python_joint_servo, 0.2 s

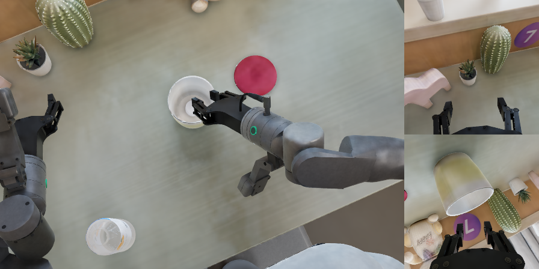R joints 12 41 -52 -125 -96 -14 56, 380 -58 134, 66 32 -68, -7 93 37, 33. L joints 5 23 3 -125 -36 59 16, 473 226 203, 82 -13 -56, -16 -99 0, 72. Camera 173 40 1038, 16 -7 -98, -40 -92 0
right.servo_j([0.212, 0.714, -0.914, -2.176, -1.680, -0.248, 0.973])
right.gripper.move(0.033)
left.servo_j([0.083, 0.410, 0.058, -2.183, -0.626, 1.037, 0.271])
left.gripper.move(0.072)

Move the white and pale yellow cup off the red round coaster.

right.servo_j([0.276, 0.663, -1.008, -2.155, -1.770, -0.352, 1.010])
right.gripper.move(0.032)
